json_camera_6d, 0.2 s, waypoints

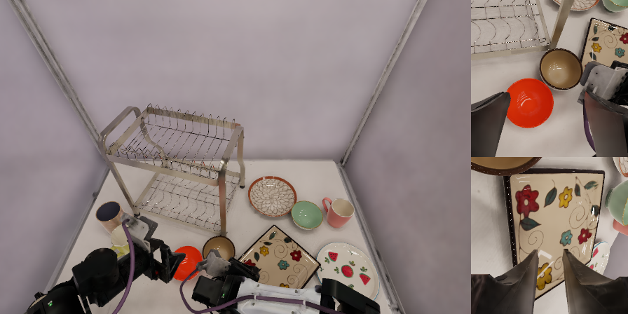R 51 363 747, 19 -7 98, 48 -86 -16, 23. L -175 239 630, 53 -34 78, 85 23 -48, 77. Camera 877, 0 -69 -72
{"right": {"position": [0.051, 0.363, 0.747], "rotation": [-0.855, -0.502, 0.131, 0.482, -0.862, -0.159], "gripper": 0.023}, "left": {"position": [-0.175, 0.239, 0.630], "rotation": [0.022, -0.912, -0.411, 0.848, 0.234, -0.475], "gripper": 0.077}}

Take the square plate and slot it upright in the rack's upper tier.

{"right": {"position": [0.058, 0.388, 0.748], "rotation": [-0.849, -0.494, 0.187, 0.446, -0.860, -0.247], "gripper": 0.024}, "left": {"position": [-0.175, 0.239, 0.630], "rotation": [0.021, -0.911, -0.412, 0.848, 0.234, -0.476], "gripper": 0.077}}
